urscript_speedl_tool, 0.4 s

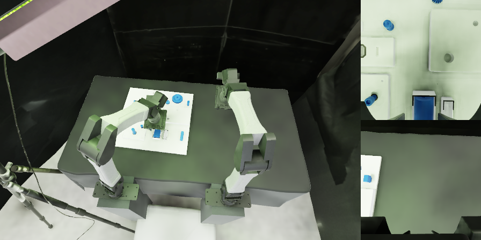R 203 781 537, 3 86 50, 100 0 -6, 32. L -116 886 475, 4 95 32, 99 0 -11, 51. Camera 932, 1 86 52, 100 -1 0

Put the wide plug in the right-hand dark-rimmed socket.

speedl(in_tool([0.000, 0.000, 0.000, 0.00, 0.00, 0.00]), a=5) # right
rq_move(145) # right
speedl(in_tool([0.073, 0.038, -0.036, 0.05, -0.04, 0.02]), a=5) # left
rq_move(80) # left
